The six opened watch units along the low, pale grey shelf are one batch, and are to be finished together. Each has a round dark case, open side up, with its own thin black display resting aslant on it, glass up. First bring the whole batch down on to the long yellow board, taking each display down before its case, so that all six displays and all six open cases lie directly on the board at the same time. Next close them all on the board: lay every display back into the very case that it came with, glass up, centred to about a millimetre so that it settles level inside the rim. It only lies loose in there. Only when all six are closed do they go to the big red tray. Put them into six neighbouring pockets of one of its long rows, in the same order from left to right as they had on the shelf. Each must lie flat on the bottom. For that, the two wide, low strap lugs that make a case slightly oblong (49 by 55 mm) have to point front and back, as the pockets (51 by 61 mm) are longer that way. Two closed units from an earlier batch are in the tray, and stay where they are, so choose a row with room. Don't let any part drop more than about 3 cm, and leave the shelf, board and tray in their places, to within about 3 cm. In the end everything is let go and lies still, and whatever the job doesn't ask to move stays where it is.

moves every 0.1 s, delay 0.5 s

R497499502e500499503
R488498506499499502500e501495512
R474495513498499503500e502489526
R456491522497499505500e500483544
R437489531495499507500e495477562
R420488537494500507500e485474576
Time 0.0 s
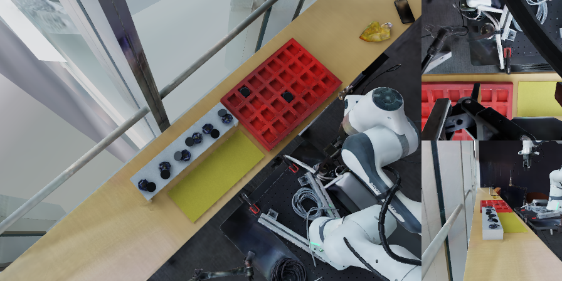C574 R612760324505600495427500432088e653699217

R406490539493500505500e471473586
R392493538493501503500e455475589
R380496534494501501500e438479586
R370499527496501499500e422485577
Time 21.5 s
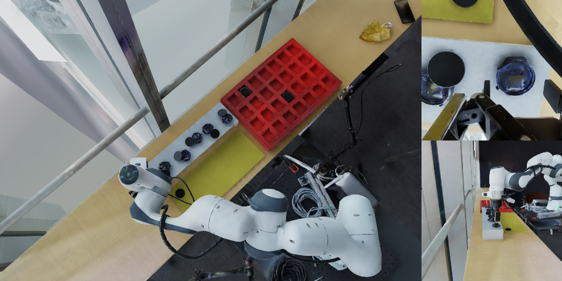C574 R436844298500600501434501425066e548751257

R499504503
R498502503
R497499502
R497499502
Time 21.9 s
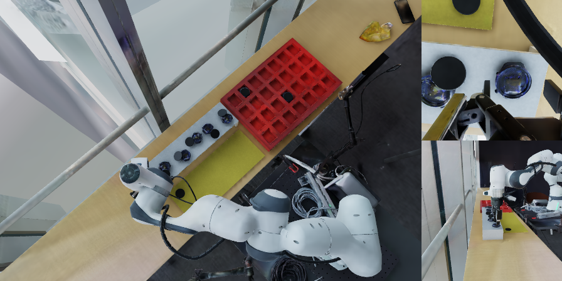C574 R439843296501600499435500424066e548748256

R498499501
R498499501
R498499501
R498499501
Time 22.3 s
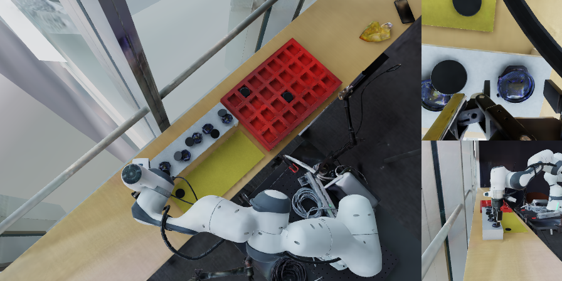C574 R439845296500600500435500424066e548748256

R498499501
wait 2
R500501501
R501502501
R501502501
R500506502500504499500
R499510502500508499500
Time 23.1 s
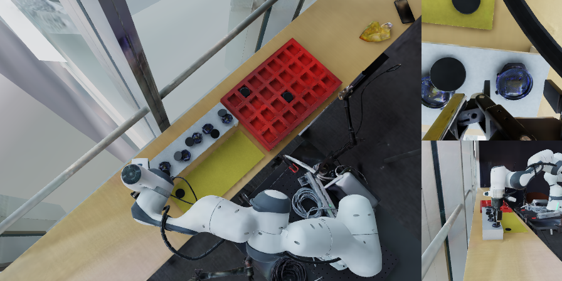C574 R438844296499600500435500424066e548748256

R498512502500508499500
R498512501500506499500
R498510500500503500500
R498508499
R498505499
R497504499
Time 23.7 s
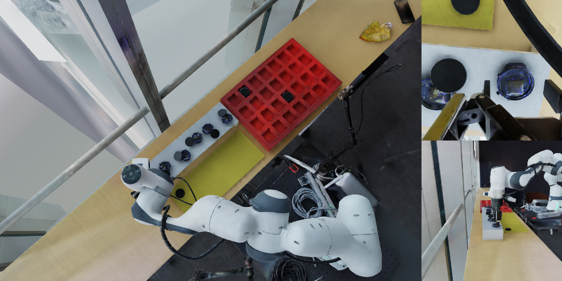C574 R439845297500600500432500426066e548749256

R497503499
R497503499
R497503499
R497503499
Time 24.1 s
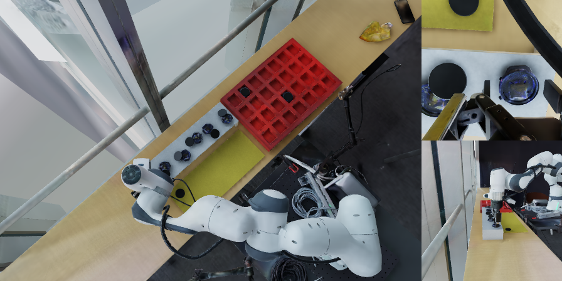C574 R439847297501600501431501427066e548750256

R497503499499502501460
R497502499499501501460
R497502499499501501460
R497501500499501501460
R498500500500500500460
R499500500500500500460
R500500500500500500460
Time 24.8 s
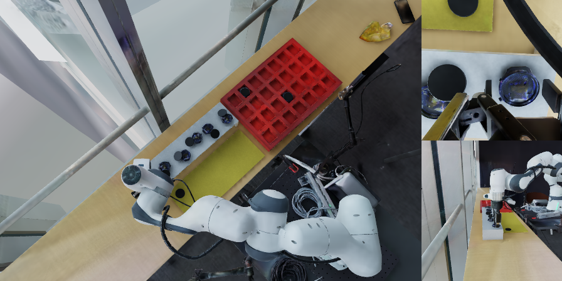C574 R439848297501600501430501428054e548751256

hold
hold
hold
hold
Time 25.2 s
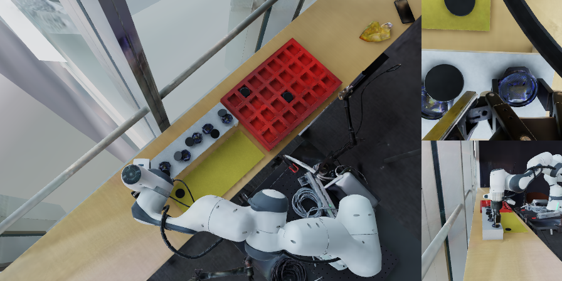C574 R438848297500600500430500428049e548751257

R501495500
R501489500
R505476498
R510465496
R522463490
R535466484499501498490
R548476479498501498490
R555485476
R561494475
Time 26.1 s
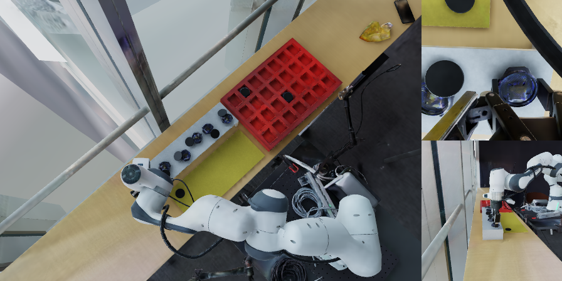C574 R437845298499600501430500429049e548749256

R565500474498499498490
R566506474
R566510474499498499490
R564512474
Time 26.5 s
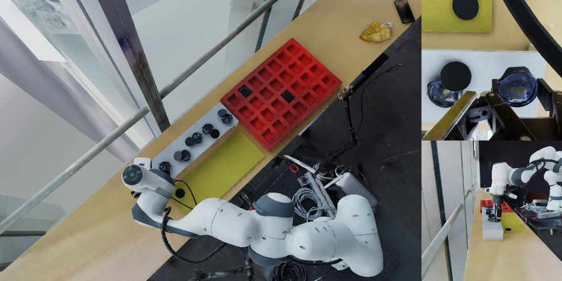C574 R442838295499600501428500430049e551740251

R561516475499497499490
R559519475498497499490
R555520476498497500490
R550522477498497500490
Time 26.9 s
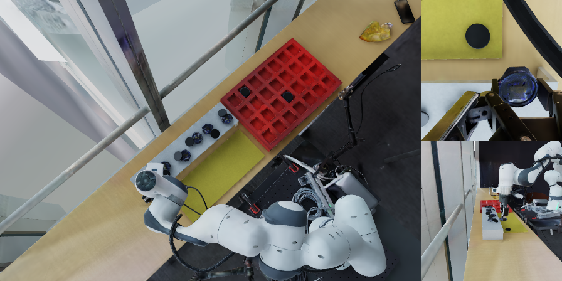C574 R455841290500600501426501433049e556729245

R543522478497497501490
R537519478497496501490
R531515480497496501490
R526510482497496501490
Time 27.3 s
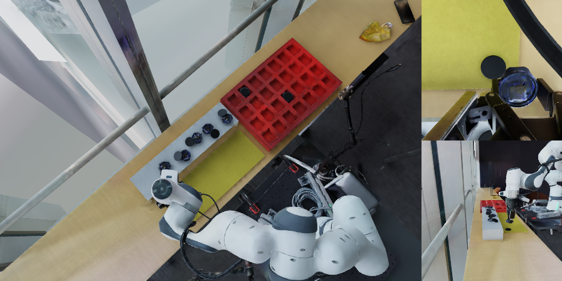C574 R468848286501600502425502434049e560723241

R520507483497496501490
R516505485497496501490
R513505486497495501490
R511505487498495501490
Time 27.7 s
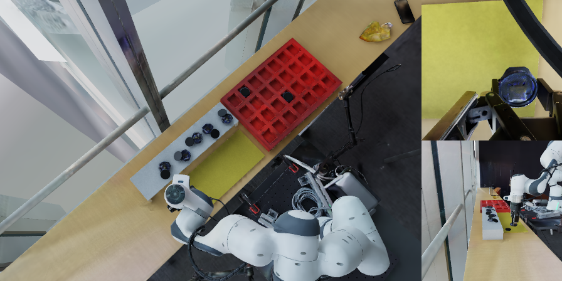C574 R477857284501600502424502435049e561722239

R510506488498495501490
R509507490498496501490
R509508491498496501490
R508506492498496500490
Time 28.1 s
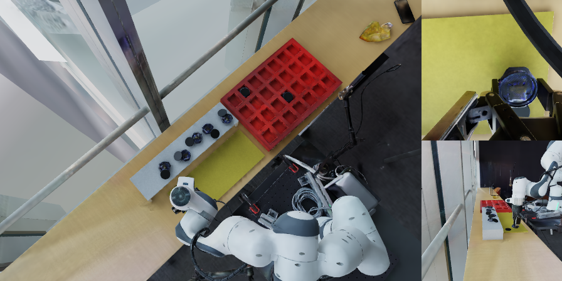C574 R480860282501600502424502435049e561722238

R507504493498495500490
R506502493498495500490
R506501492498495501490
R505501492499495501490
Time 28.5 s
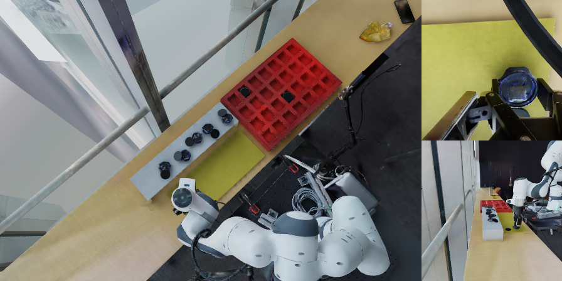C574 R481862281500600501424501435049e561722238

R505500492499496501490
R506500493499496500490
R505498495
R504496497
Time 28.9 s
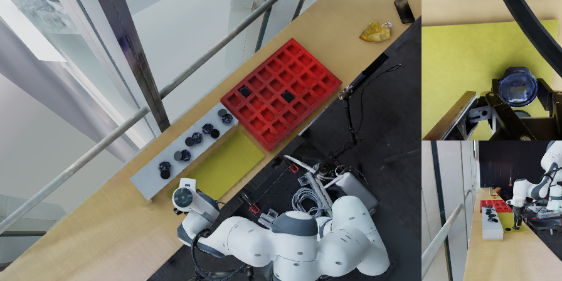C574 R481863281501600501424501435049e561722238

R503496497
R502496498
R501497499
R500498500
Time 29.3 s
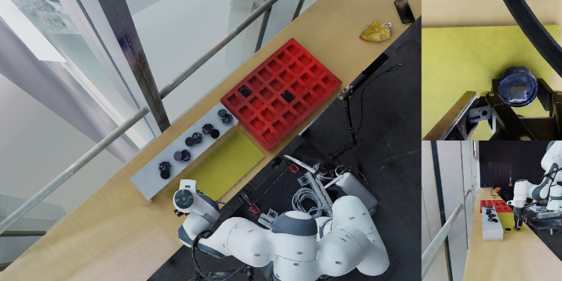C574 R482864280500600501426501432049e561722238

hold
hold
hold
R500502501
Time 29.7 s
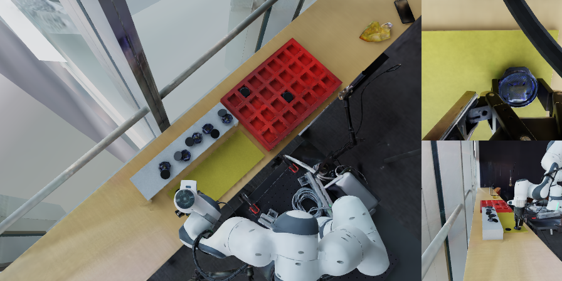C574 R483863279500600500427500432049e562721238

R500503501
R500503501500500500518
R500502501500500500518
R500502502500500500518
R499502502501500500511
R499502501
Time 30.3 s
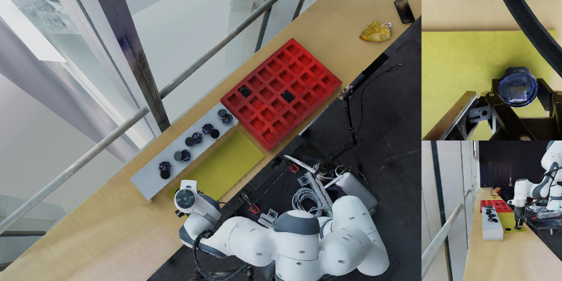C574 R483863279500600500427500432049e562721239

hold
hold
hold
hold
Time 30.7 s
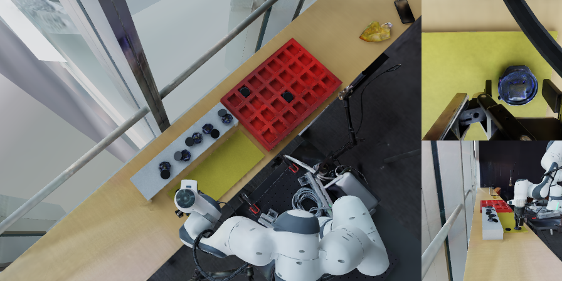C574 R483863279500600500427500432067e562721239

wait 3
R500501501
hold
R498487502500502500500
R496475505
R487459514500510500500
R480446521499517500500
R473439528498522499500
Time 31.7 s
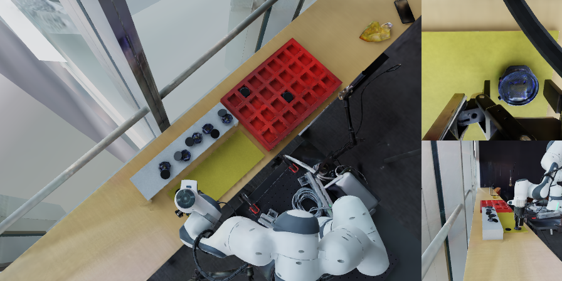C574 R483864279500600500427500432066e562721239

R470439532497524499500
R470450533497523499500
R470461532497522499500
R472472530498519498500
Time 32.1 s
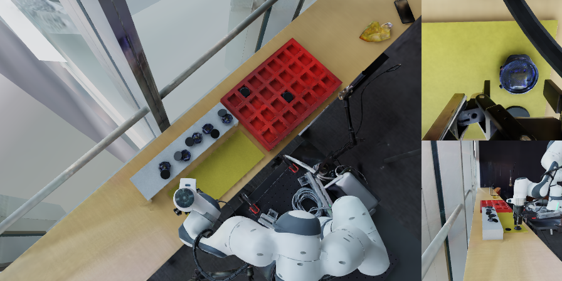C574 R480857283499600503423501436066e563720239

R471483532499518497500
R470491532499517497500
R476498524500513497500
R477503522500511498500
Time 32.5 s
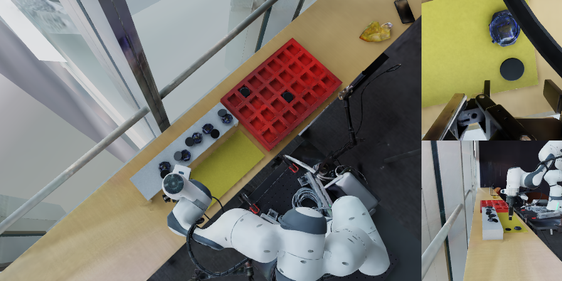C574 R471841293498600501411499454066e563719242

R478505518499510498500
R479505516498510498500
R480504514498509499500
R485503508497507499500
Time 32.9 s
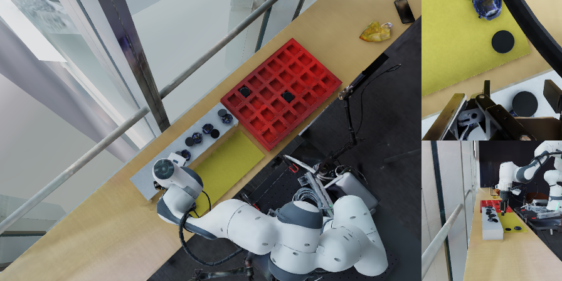C574 R464836302498600501405499468066e560722246

R488505503497505499500
R490506499496504500500
R491508498496503500500
R491508498496503500500
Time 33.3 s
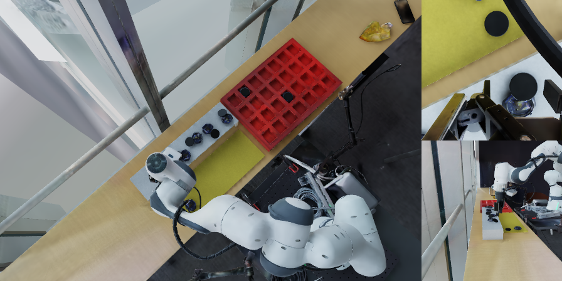C574 R459837308500600503403500475066e556728249

R492509499496503500500
R492509499496503500500
R492506498496503500500
R493504497496503500500
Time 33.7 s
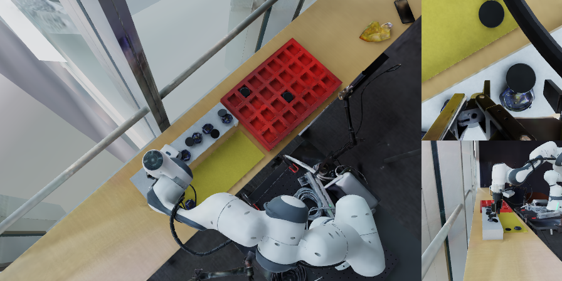C574 R457839310500600503403501477066e554732250

R494501495496503500500
R495500494496502500500
R495499494495502500500
R496499494495502500500
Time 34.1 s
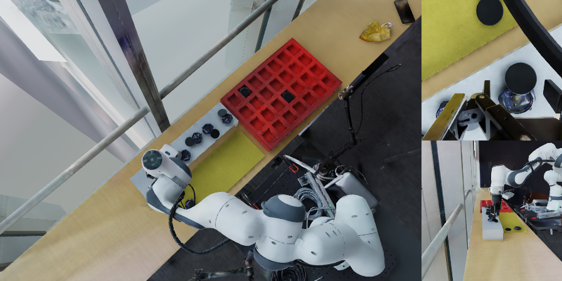C574 R457842312500600504403501478066e553734251

R496499496496502500500
R497499498
hold
hold
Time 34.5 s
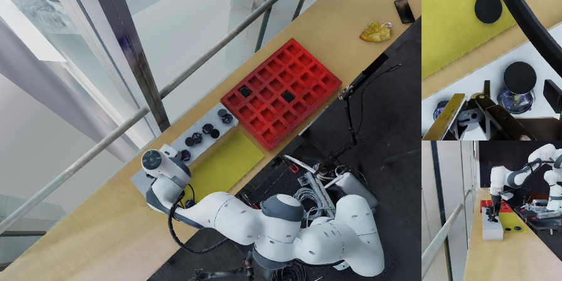C574 R456842311500600503403501478066e553735252

hold
hold
hold
hold
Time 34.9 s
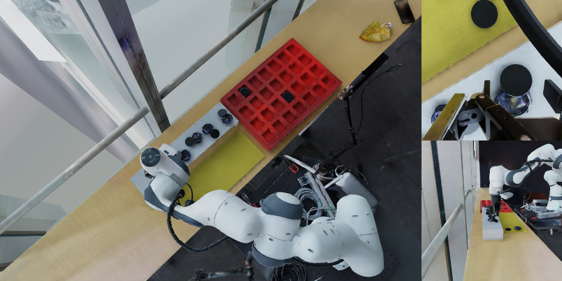C574 R455842311500600500402500479066e552736253

hold
R499506501
R498512501500498500500
R497515501
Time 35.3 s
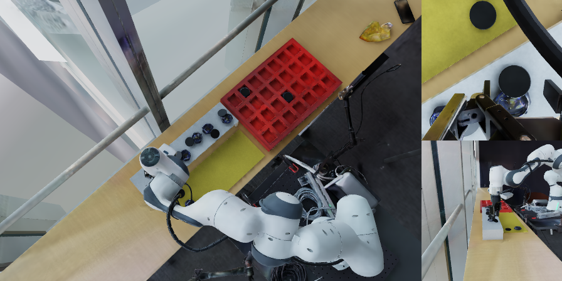C574 R455842310501600500402500479066e552737253

R497516502
R496513503
R496510503
R496506503
R496504503
R496503503
R496502503501499502500
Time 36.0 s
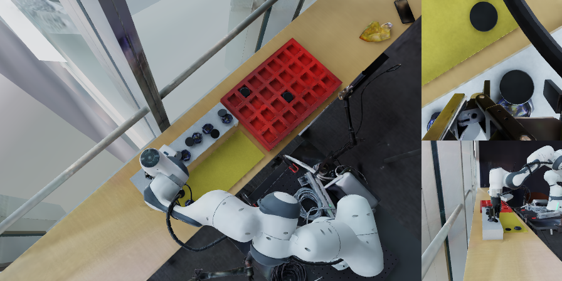C574 R455846310502600499402502479066e551738254

R496502503501499502500
R496502503501499502500
R497502502501499502460
R498501501501499501460
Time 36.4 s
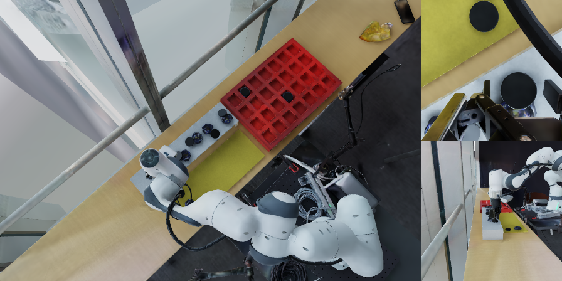C574 R455848310502600499402502479066e551740254

R500501501500498501460
R501500500500499500460
R501500500500499500460
R501500500500499500460
R501500500500499500460
